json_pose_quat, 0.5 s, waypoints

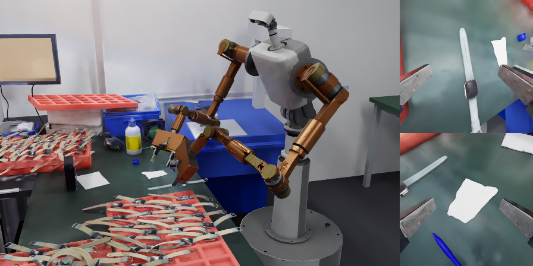R 524 -87 54, 56 42 -72, 60 -80 0, 83. L 517 105 71, 40 -45 -80, -16 -89 42, 84. Camera 968 1679 860, -32 -88 -34, -94 34 0
{"right": {"position": [0.524, -0.087, 0.054], "rotation": [0.118, -0.880, -0.291, -0.358], "gripper": 0.083}, "left": {"position": [0.517, 0.105, 0.071], "rotation": [0.227, 0.948, -0.035, 0.218], "gripper": 0.084}}

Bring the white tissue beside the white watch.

{"right": {"position": [0.532, -0.072, 0.044], "rotation": [0.102, -0.891, -0.255, -0.361], "gripper": 0.063}, "left": {"position": [0.529, 0.083, 0.063], "rotation": [0.129, 0.983, -0.017, 0.127], "gripper": 0.046}}
